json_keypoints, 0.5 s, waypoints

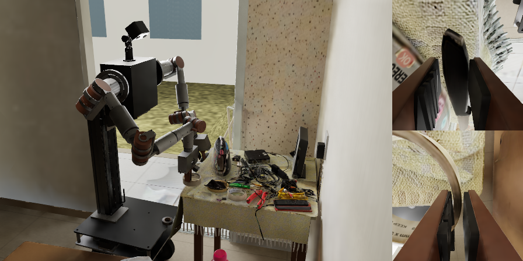R 391 -275 81, -1 -1 -100, -2 -100 1, 7. L 350 52 49, 21 31 -93, -98 9 -19, 20. Camera 933 -1683 876, -32 88 -34, 94 34 0
{"right": {"points": [391.5, -273.6, 201.1, 391.1, -260.9, 81.0, 390.4, -288.1, 81.2]}, "left": {"points": [324.1, 15.0, 160.5, 330.1, 54.0, 45.5, 369.3, 50.2, 53.2]}}

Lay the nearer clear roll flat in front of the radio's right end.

{"right": {"points": [391.5, -273.6, 201.1, 390.9, -264.6, 81.0, 390.5, -284.6, 81.1]}, "left": {"points": [220.6, 30.8, 166.6, 220.4, 51.3, 47.9, 240.3, 49.4, 49.2]}}
